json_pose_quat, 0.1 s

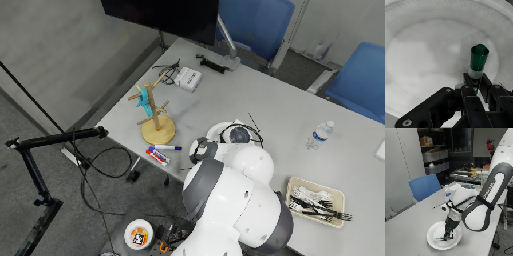R 628 111 30, 29 24 -93, -62 79 1, 17. Camera 120 -36 1068, 43 26 -87, 51 -86 0
{"arm": {"position": [0.628, 0.111, 0.030], "rotation": [0.180, -0.319, 0.928, 0.068], "gripper": 0.017}}

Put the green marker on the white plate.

{"arm": {"position": [0.626, 0.111, 0.030], "rotation": [0.183, -0.318, 0.928, 0.062], "gripper": 0.000}}
